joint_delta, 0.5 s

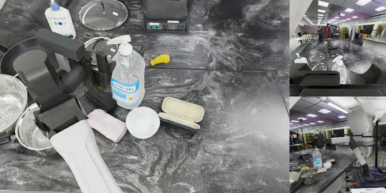R joints 5 117 115 -9 60 9, 553 -91 310, 58 -81 -9, -81 -58 1, 71. Camera 152 1 757, 47 -26 -84, -47 -88 1

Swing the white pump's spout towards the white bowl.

R479578574525533475501
